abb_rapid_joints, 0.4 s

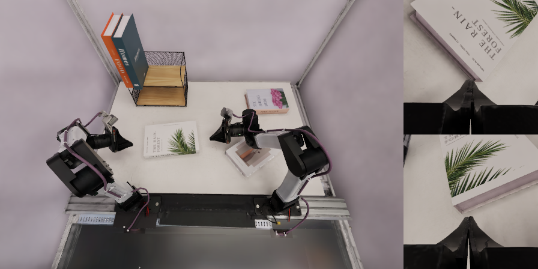R joints 23 103 43 36 -63 0, 294 -19 92, 5 98 -19, 94 -11 -33, 0. L joints 43 89 58 -65 59 70, 246 358 112, 51 -71 -49, -58 -70 42, 0. Camera -122 16 845, 50 2 -87, 2 -100 -1
T_ROB_R: MoveAbsJ [22.9,102.9,43.4,36.2,-63.2,-0.4], vmax, fine, tool0;
T_ROB_R: g_MoveTo 0.0;
T_ROB_L: MoveAbsJ [42.9,89.5,58.1,-65.5,59.2,70.2], vmax, fine, tool0;
T_ROB_L: g_MoveTo 0.0;

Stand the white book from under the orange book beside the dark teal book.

T_ROB_R: MoveAbsJ [23.3,107.7,43.8,40.7,-65.9,2.6], vmax, fine, tool0;
T_ROB_L: MoveAbsJ [45.3,100.2,59.7,-74.9,57.9,84.6], vmax, fine, tool0;
